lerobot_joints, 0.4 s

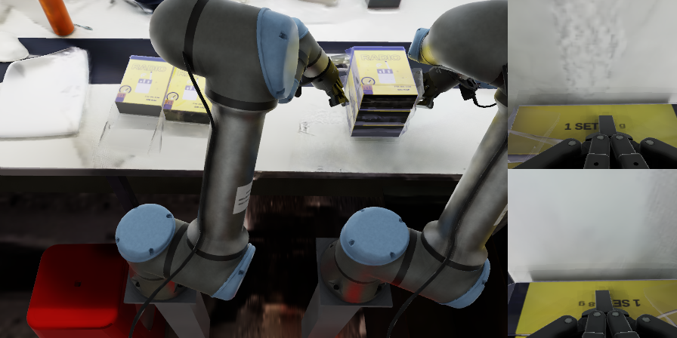R joints -112 -116 -107 -61 122 63, 480 -405 50, 0 57 -82, -100 0 0, 0. L joints -109 -119 -112 -26 58 -114, 482 -240 52, 1 -57 -82, 100 1 1, 0. Camera -330 9 997, 53 0 -85, 1 -100 0
{"right_j1.pos": -112.2, "right_j2.pos": -116.5, "right_j3.pos": -106.9, "right_j4.pos": -61.0, "right_j5.pos": 121.7, "right_j6.pos": 63.2, "right_grip.pos": 0, "left_j1.pos": -109.3, "left_j2.pos": -119.4, "left_j3.pos": -111.6, "left_j4.pos": -25.9, "left_j5.pos": 57.6, "left_j6.pos": -113.9, "left_grip.pos": 0}

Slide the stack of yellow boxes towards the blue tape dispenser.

{"right_j1.pos": -114.5, "right_j2.pos": -118.1, "right_j3.pos": -103.9, "right_j4.pos": -64.0, "right_j5.pos": 121.3, "right_j6.pos": 60.4, "right_grip.pos": 0, "left_j1.pos": -112.0, "left_j2.pos": -121.6, "left_j3.pos": -108.9, "left_j4.pos": -25.0, "left_j5.pos": 57.9, "left_j6.pos": -116.9, "left_grip.pos": 0}
